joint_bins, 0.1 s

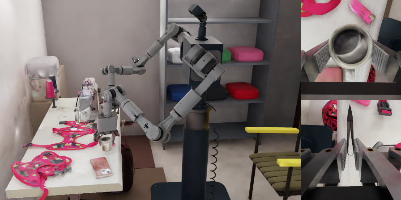R joints -53 80 67 -82 62 83 -52, 497 -72 72, -3 49 -87, 100 6 0, 12. L joints 46 90 -68 -87 -43 93 21, 510 185 64, 10 -36 -93, -96 -30 1, 60. Torso joints 103. Base. Camera 334 1683 846, -3 -94 -34, -100 4 0

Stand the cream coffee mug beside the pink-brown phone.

128 128 128 128 128 128 128 21 128 128 128 129 128 127 128 155 128 128 128 128
